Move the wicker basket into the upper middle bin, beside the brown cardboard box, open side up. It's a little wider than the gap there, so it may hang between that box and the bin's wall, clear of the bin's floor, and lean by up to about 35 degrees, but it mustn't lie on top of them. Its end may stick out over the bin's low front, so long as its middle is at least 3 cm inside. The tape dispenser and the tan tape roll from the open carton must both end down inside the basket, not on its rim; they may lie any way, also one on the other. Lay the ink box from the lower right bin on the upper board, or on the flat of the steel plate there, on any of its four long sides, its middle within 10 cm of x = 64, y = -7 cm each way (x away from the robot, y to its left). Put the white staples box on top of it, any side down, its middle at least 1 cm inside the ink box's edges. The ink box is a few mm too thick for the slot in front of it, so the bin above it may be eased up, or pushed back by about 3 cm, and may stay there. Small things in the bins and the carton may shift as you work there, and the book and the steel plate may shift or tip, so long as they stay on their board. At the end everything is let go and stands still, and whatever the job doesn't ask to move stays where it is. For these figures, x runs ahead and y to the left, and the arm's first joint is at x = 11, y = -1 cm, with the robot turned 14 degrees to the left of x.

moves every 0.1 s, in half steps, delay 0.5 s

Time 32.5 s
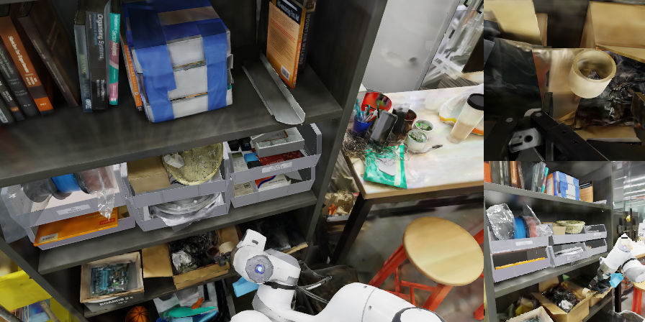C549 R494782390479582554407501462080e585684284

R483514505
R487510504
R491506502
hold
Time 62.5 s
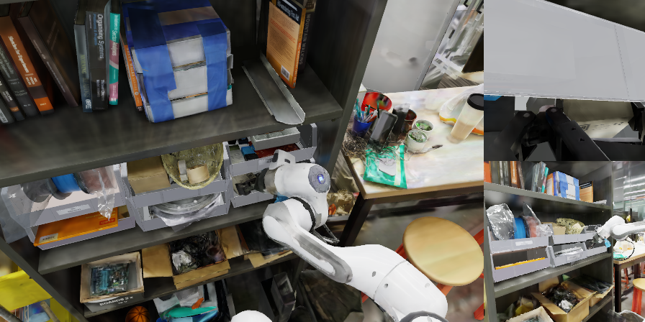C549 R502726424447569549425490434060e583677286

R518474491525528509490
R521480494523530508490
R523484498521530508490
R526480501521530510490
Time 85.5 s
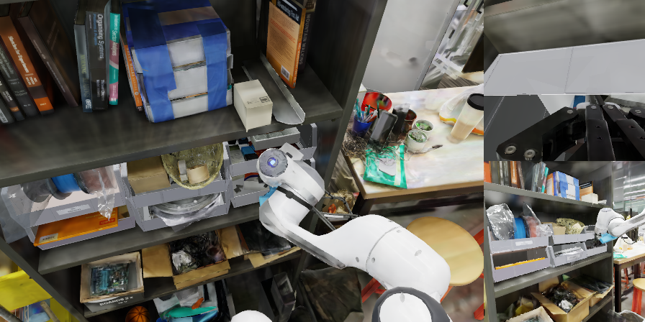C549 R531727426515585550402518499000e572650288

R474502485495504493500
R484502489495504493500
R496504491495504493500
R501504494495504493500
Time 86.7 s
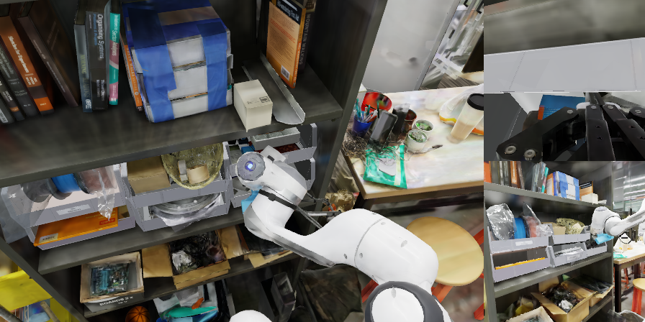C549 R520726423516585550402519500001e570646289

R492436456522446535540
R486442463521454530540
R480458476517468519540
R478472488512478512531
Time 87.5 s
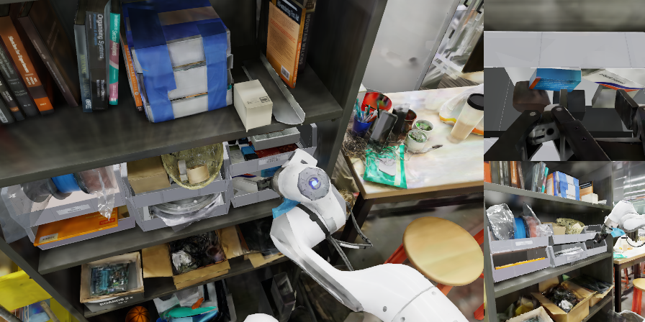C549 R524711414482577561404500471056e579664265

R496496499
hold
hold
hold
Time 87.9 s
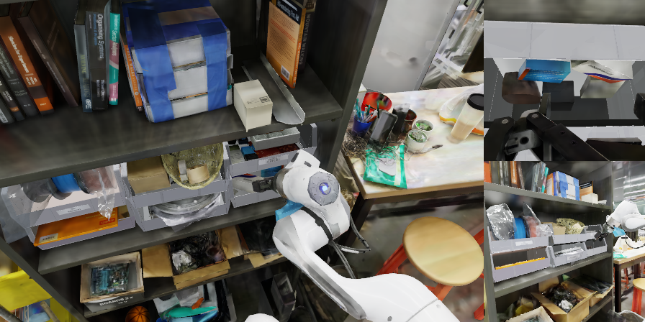C549 R522709413476574563406497466084e580670263

hold
hold
hold
hold
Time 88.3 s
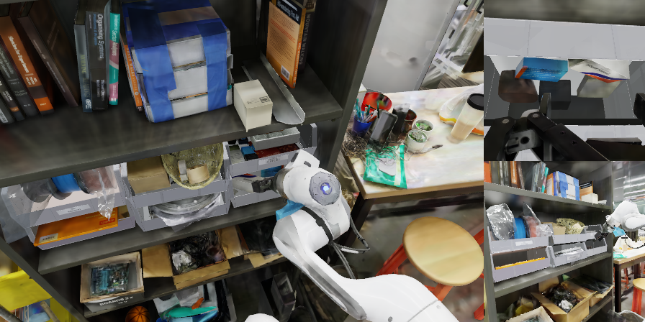C549 R522708413474573563407498464084e581671263

R495512507498496502500
R489524514497492504500
R481540527495488507500
R475552538494484511500
R471556549494482513500
R468556553494482513500e516528580
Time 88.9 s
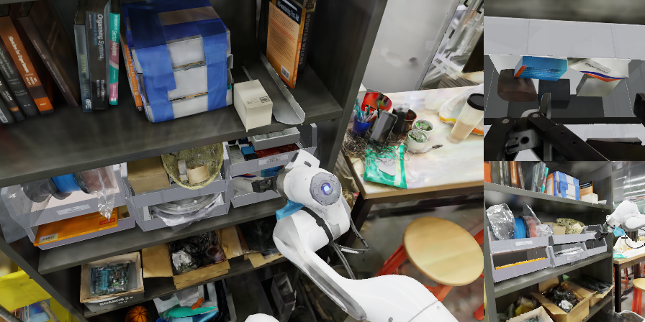C549 R522708413474573563407497464084e581671263

R470552553494484513500e512524579
R474550552494484511500
R481542547497490508500
R484538544499494506500
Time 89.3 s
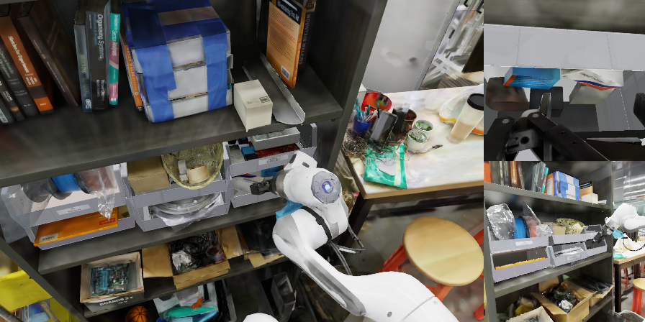C549 R519714414469574559409494459084e582673266

R487534538
R490532535e498494542
R492530533e497490540
R494530533
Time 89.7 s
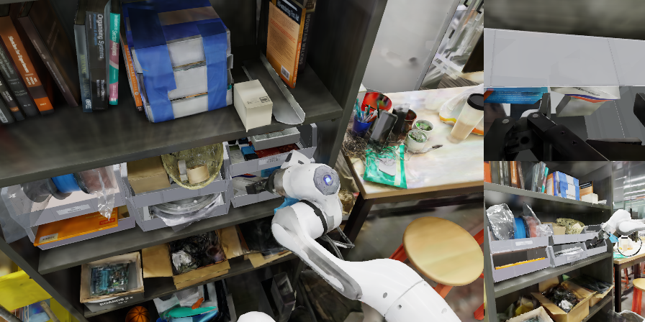C549 R514722419459575552414487451084e584677276

R496532534
R498534534501502492500
R499530526499502492500
R498524522499502492500
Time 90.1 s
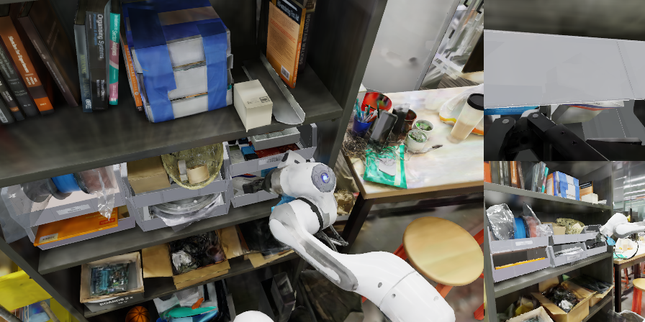C549 R511726423455574551415483449084e584679281

R499516516499502494500
R499514514501502494500
R499512514501502494500
R501512514501502494500
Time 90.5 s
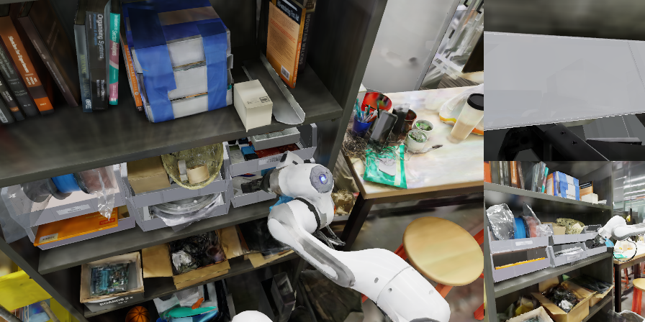C549 R509729426454573551416483449084e584679284

R500510512
R500506510
R499502506
hold
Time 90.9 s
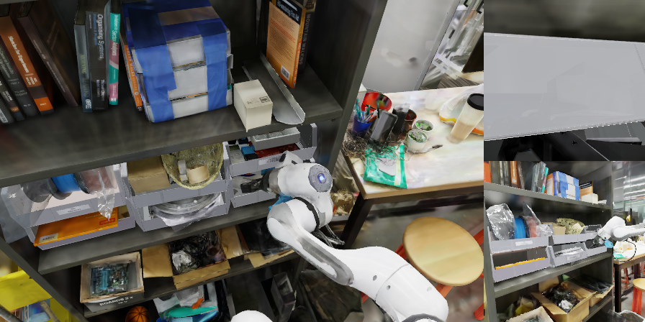C549 R509730426454573551416483449084e584679286

hold
R502498498
R502498498
R502498498
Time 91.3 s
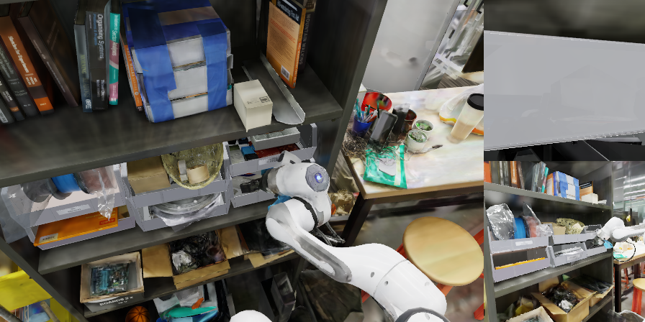C549 R509732428456574551416485449084e583678288

R503498496
R503498496
R503498496
R503498496
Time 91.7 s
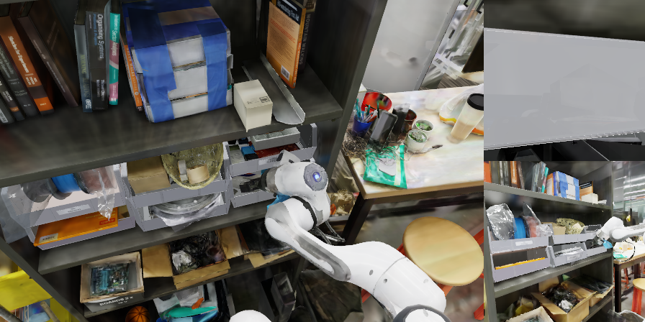C549 R509732428457574551415485449084e583677288

R503498496500500500460
R503498496500500500460
R501498496500500500460
R496498497500498500460
R497500495498498500460
R497502495498500500460
R499502496498500500460
R499502496498500500460
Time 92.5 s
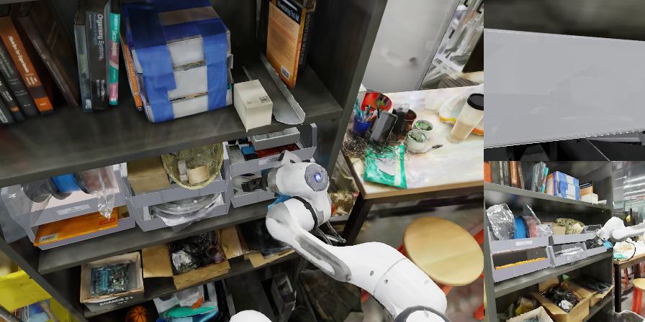C549 R510732428457574552415485450067e583677288

R499488492500500500490
R501476486504502501490
R501462482506504501490
R502450478508506501490
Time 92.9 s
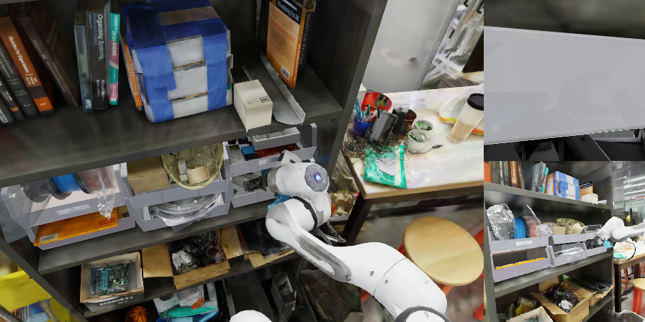C549 R509731428457574552415485450054e583677288

R504444480510508502490
R506442481512508502490
R511444484512510502490
R511446486514510503490
R512448488514510503490
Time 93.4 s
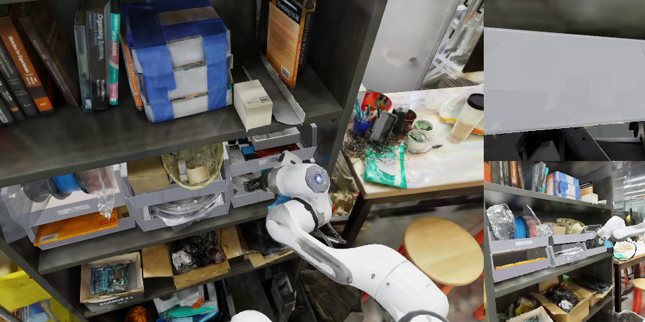C549 R510729427457573553414486450053e583677286

R512448488514510503490
R514450490514510503490
R514450490514510503490
R511464496510508502490
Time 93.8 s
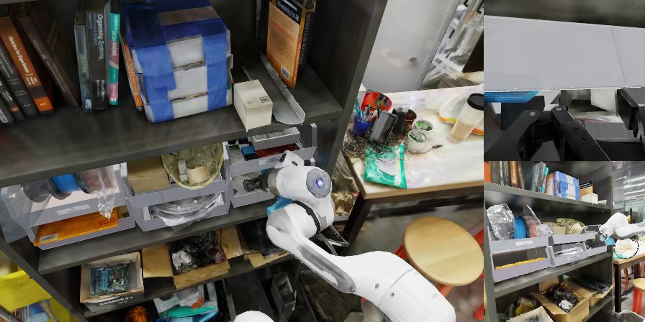C549 R510722423458571557413487452052e583675280

R508474499508506501490
R508482503506504501490
R507486507
R507486507
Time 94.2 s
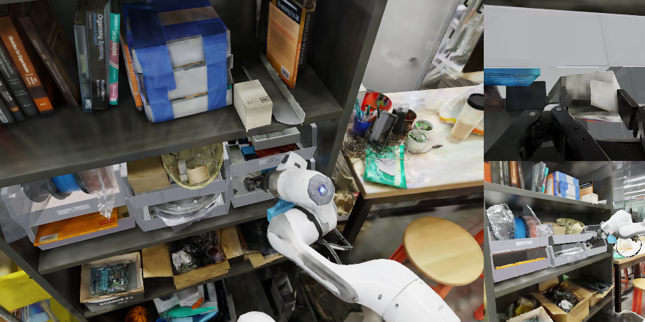C549 R511716421459567562411488455052e583675275

R507486507
R507490507
R507494505
R506498503
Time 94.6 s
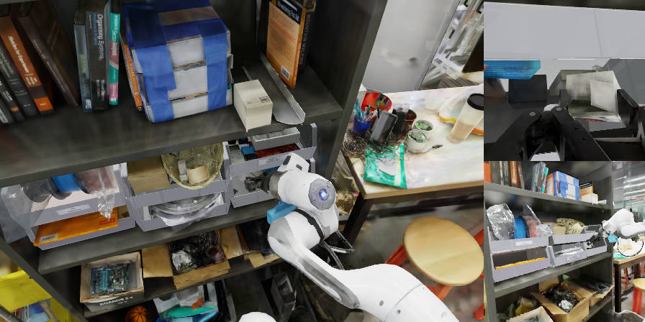C549 R511714419460566564411488456052e583674272

R506498503
R504498503
hold
hold
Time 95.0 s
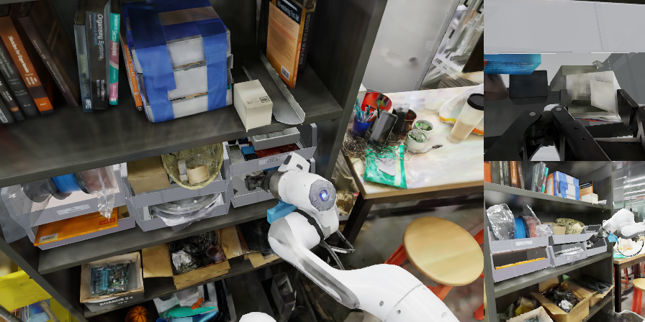C549 R511713420460564566411489457052e583674272

hold
hold
hold
hold
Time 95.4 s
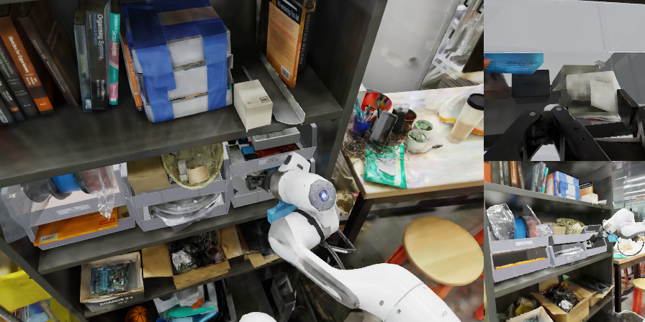C549 R512712420461564566410489457052e582672272

hold
R500500488491504494490
R503500472483508491490
R508500457480512488490
R511502441480516486490
R513502431483516491490
R515502428489518494490
R516502426492518499490
R515502428494516499490
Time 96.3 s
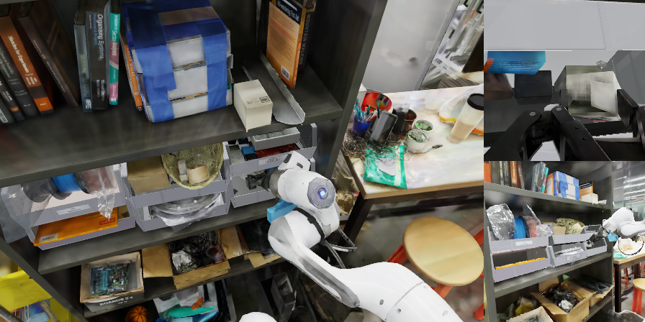C549 R512712420464567565409490460052e582671271

R516498422494516499490
R517492418496516499490
R519486410496518499490
R520482402496520501490
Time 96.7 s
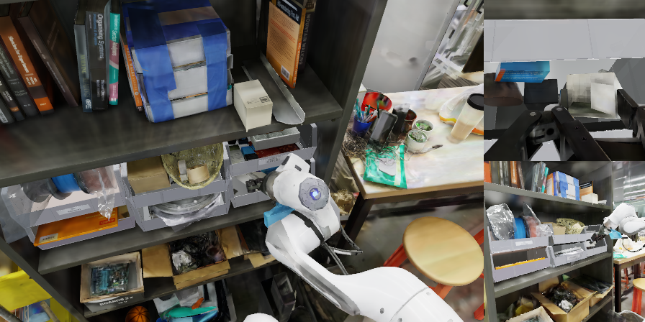C549 R514710413472571564406492468052e579664264

R525472397495522503490
R529462396497522504490
R540438393497526504490
R549420391497530506490
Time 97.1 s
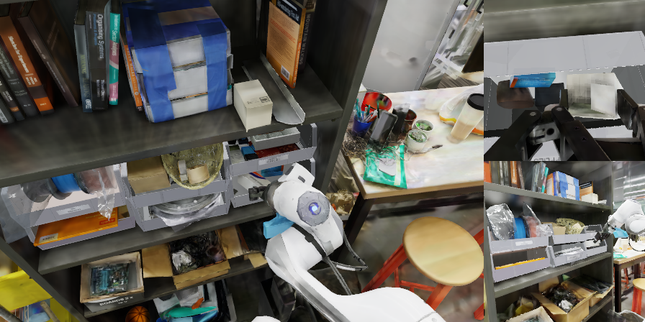C549 R517708404477571566403492476052e574662252

R546400397497530506490
R540388402497526504490e426558403
R517372418499518504490e446536437
R501362431497510504490
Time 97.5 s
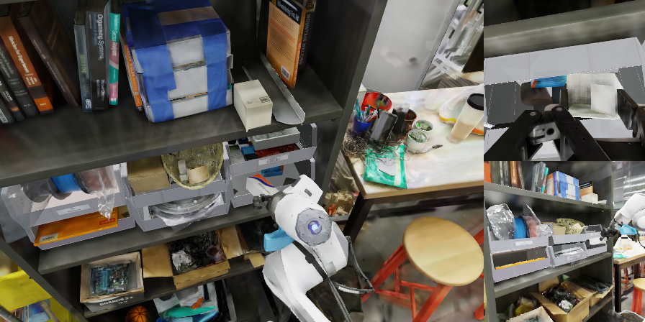C549 R523702392486571569401492488052e566663236

R489350447
R481340458495498503490
R476334465495494503490e509450528
R473332469493492503490e508436536
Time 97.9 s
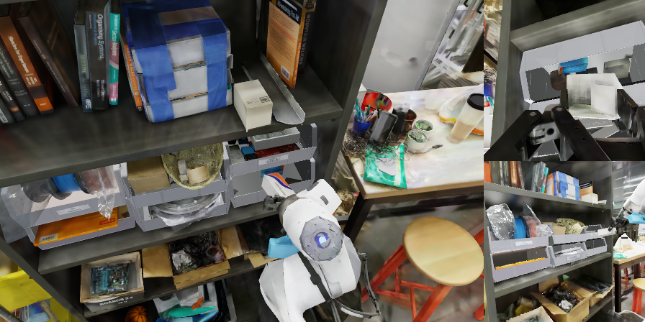C549 R531685379497570571401491505051e556668220

R474334475492494501490
R473336479490494498490
R470346497492496499490
R465354514494498499490
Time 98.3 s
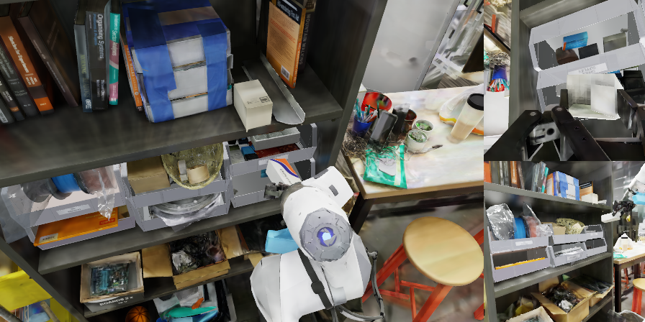C549 R530660371500568573401490510051e551667217

R460374539498502502490
R456390561500506502490
R455426581497508504490
R453452599499506504490
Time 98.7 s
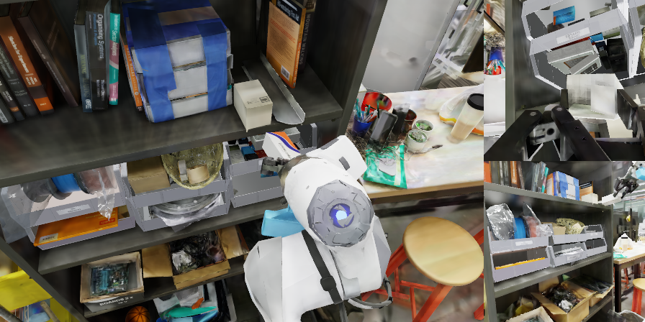C549 R527633367499565576401487509051e551660221

R457484610e480418578
R465504614
R478510600
R487510583
